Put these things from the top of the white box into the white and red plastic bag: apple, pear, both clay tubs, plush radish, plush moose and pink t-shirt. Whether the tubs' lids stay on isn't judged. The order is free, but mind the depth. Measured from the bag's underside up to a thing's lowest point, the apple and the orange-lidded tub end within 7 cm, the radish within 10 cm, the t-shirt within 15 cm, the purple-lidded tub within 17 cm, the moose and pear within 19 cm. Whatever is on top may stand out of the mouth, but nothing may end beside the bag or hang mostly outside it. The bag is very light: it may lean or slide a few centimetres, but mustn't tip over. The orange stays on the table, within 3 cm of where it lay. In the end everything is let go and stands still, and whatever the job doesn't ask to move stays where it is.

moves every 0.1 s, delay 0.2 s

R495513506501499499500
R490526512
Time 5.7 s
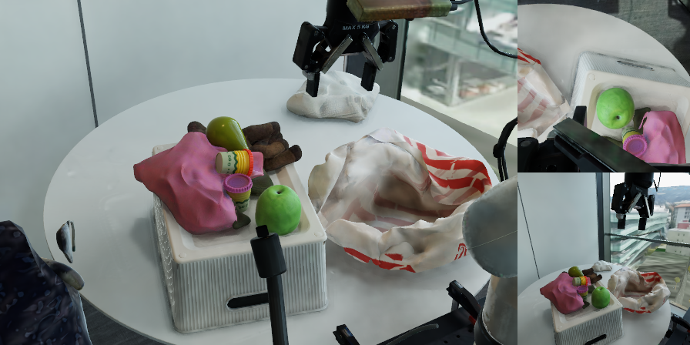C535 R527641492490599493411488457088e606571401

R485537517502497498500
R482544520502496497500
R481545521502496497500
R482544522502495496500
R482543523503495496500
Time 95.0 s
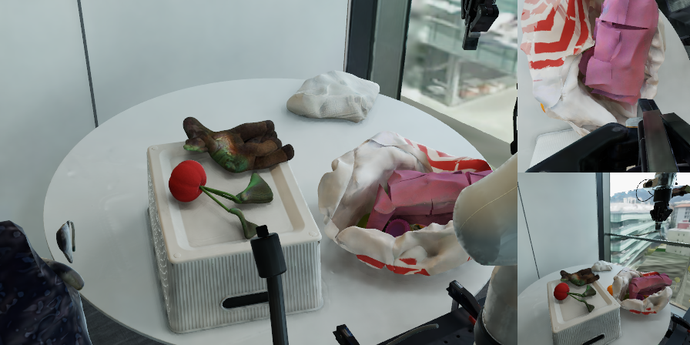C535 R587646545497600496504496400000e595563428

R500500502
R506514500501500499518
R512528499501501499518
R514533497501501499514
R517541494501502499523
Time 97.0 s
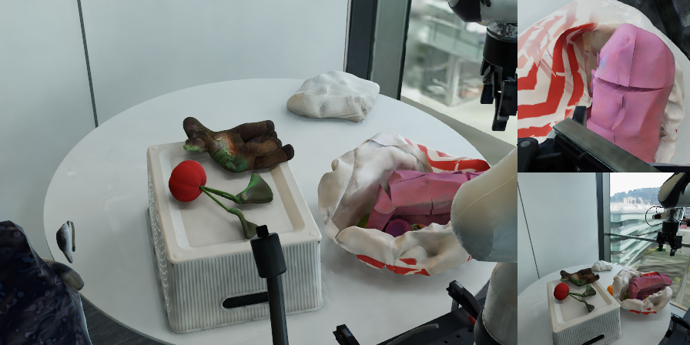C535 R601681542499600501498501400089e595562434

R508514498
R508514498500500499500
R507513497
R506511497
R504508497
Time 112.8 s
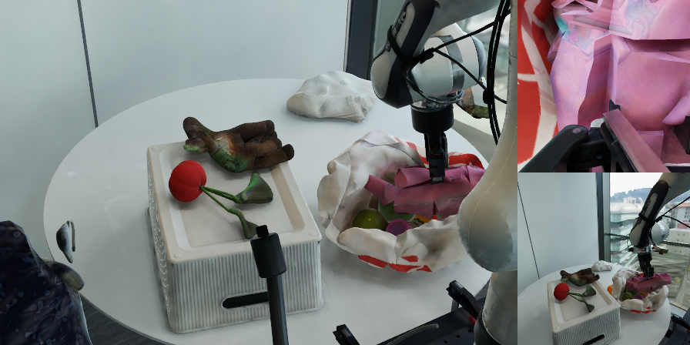C535 R584719549519598491487494401042e576572471

R503505501499500496520
R504504501499500497520
R505503501500500498520
R504502500500500498512
R504501499
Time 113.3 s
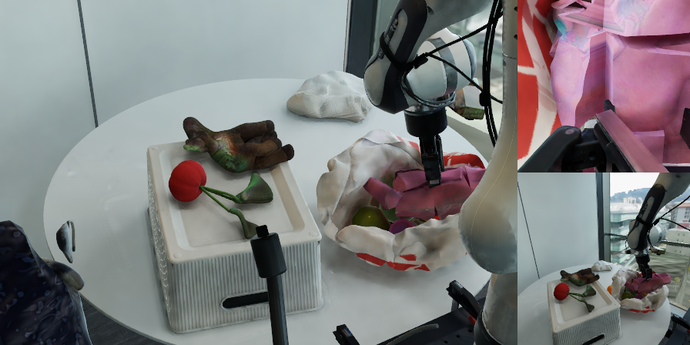C535 R583721550524597490486493401054e574574473

R503500499
R502500499
hold
hold
hold
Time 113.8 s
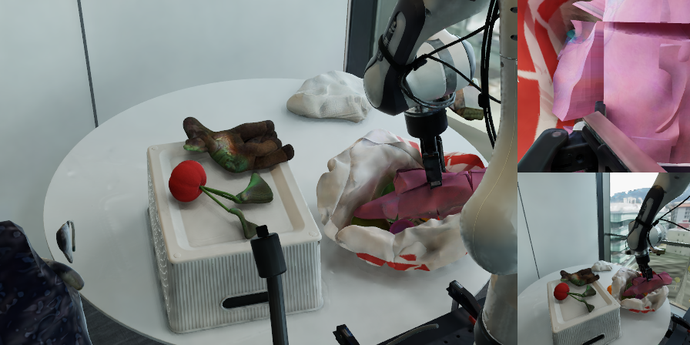C535 R584721550525596490486494401062e573574473

hold
hold
hold
hold
hold
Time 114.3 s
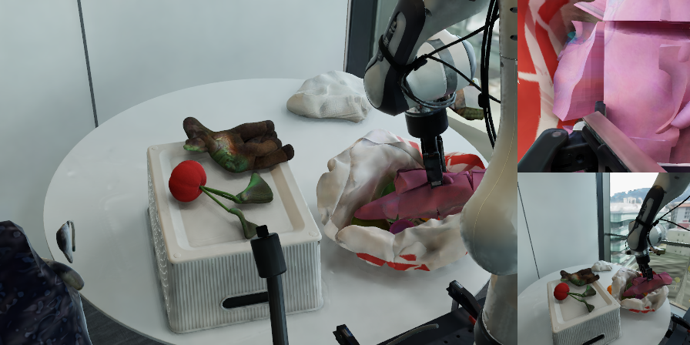C535 R585721550526596490486494401062e573574473

hold
R496487500
R492473501
R487461501
R482451501
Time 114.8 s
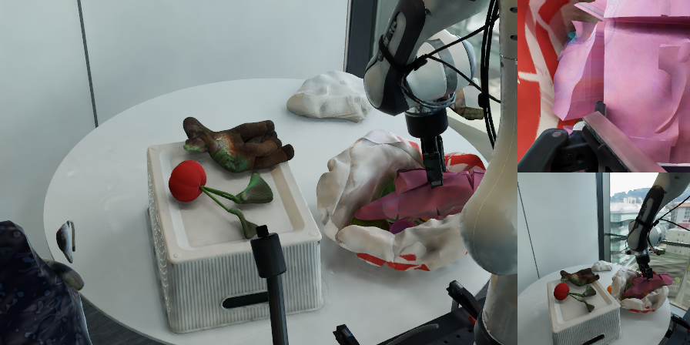C535 R584721550526596490486494401062e574574472

R474446498502503505507
R468445494504505509507
R458444487506507513515
R449444480506509517509
R442445473507510519517
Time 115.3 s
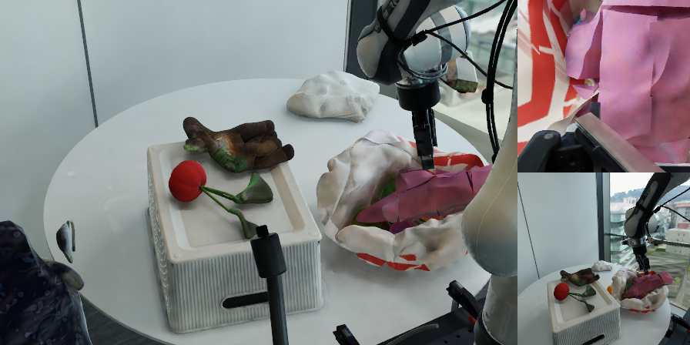C535 R578706552523597493484496401071e577569463

R439444470507510520509
R456459474505507515507
R473474479503504510500
R488488485501502506500
R493496489499502504500
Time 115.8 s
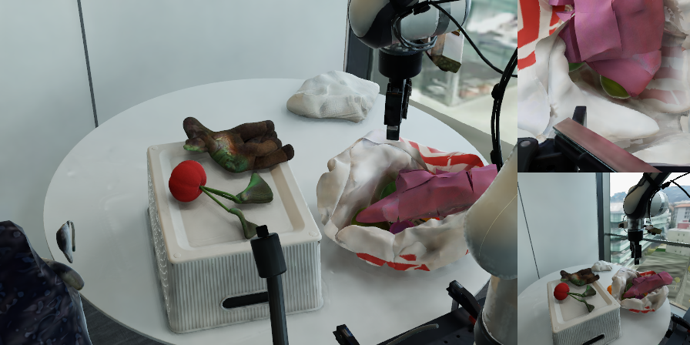C535 R560688547505600500474502403089e586564448

R494498492499501503500
R494498495
R495497496
R497497497
R499497498
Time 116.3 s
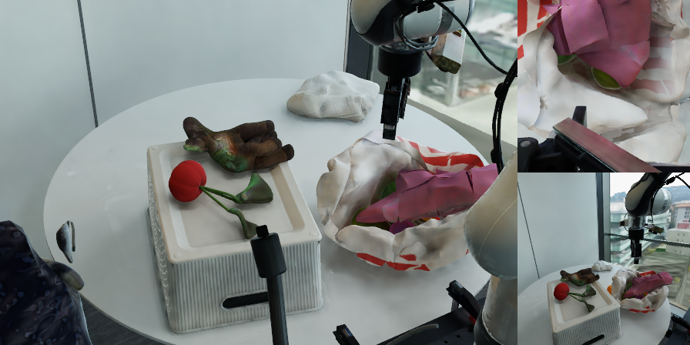C535 R558687545502600500472501404089e588563445

R501498499
R502499500
R502500500
hold
hold
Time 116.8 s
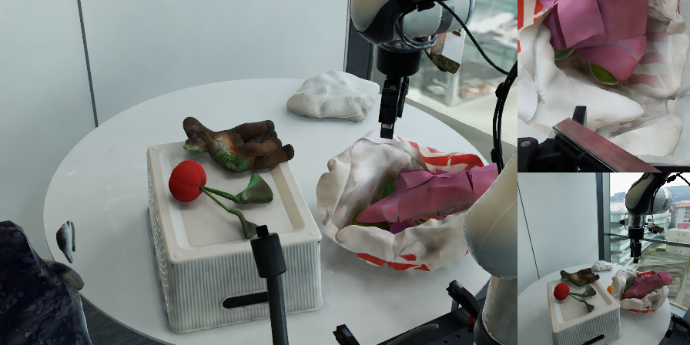C535 R557686544500600501472501404089e588563444

hold
hold
R486501499500501500500
R471502498500503500500
R457503497500505500500
R464503499500506499500
